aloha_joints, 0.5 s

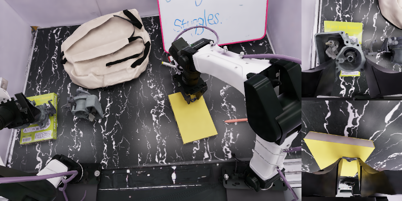R joints 33 116 82 -56 0 6, 285 -119 34, 0 -1 -100, 45 -89 1, 37. L joints 55 65 42 -34 29 32, 200 476 111, 68 11 -73, 22 -97 7, 62. Camera 9 -19 717, 36 8 -93, 2 -100 -8
[0.957, 1.135, 0.725, -0.594, 0.514, 0.559, 0.72, 0.578, 2.026, 1.428, -0.979, -0.008, 0.111, 0.43]

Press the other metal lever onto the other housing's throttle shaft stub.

[0.958, 1.121, 0.696, -0.511, 0.415, 0.589, 0.25, 0.576, 2.032, 1.423, -0.972, -0.019, 0.109, 0.00]
